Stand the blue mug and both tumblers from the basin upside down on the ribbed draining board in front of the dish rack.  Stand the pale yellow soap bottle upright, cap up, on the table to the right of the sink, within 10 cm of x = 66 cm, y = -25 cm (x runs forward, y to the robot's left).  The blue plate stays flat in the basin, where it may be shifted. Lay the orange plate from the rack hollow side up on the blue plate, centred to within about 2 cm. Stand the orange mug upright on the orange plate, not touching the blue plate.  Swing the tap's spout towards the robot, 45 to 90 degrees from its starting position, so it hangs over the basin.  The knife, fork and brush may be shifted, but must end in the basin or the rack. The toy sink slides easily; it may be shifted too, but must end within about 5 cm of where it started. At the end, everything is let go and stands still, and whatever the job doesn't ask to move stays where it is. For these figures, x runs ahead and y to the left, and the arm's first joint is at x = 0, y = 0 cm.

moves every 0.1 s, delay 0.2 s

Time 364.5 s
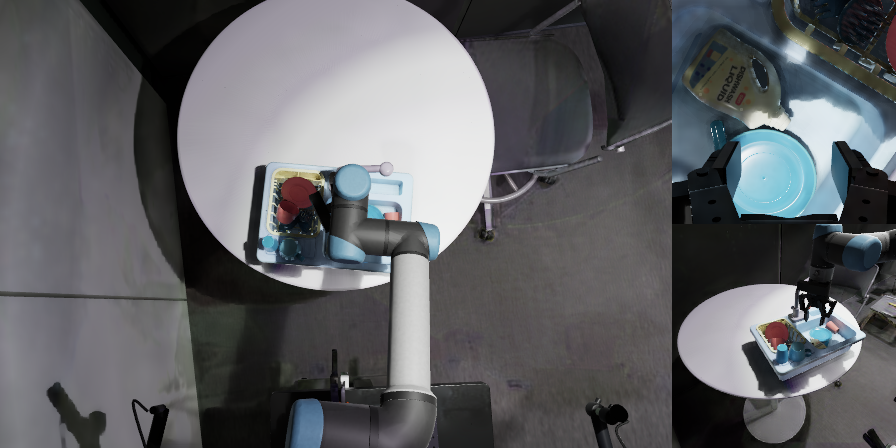C581 R503834311496600493453505588051

R499511501499479500500
R500508500499486501500
R499508500499487501500
R499508500499487500500
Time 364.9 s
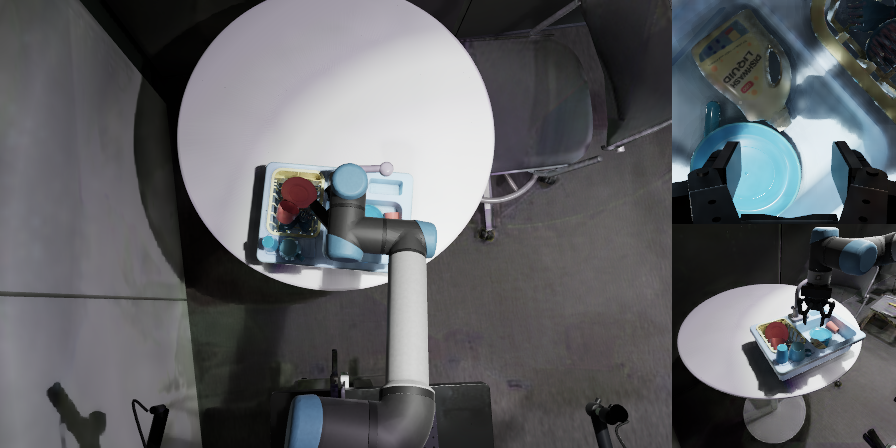C581 R503837311498600492432505573051

R499509501500485500500
R500508500499487500500
R500508500499488500500
R500508500499488500500
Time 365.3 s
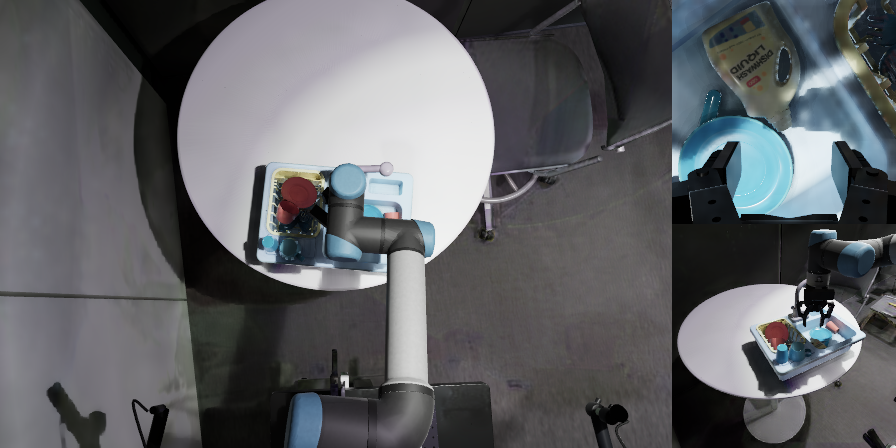C581 R503839311499600492421505561051

R499508501500489500500
R499508500499490500500
R499507500499491500500
R500507499499492500500
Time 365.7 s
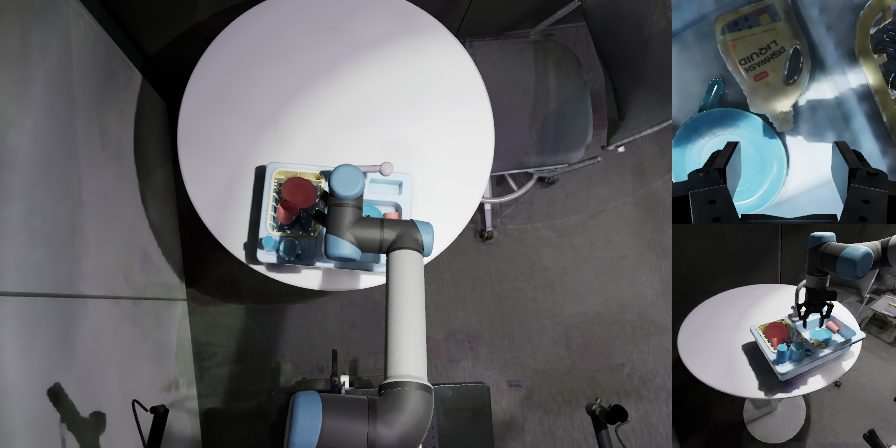C581 R503840311500600491413505549051

R499506500499492500500
R499507500499493500500
R499506500499493500500
R500506500500493500500
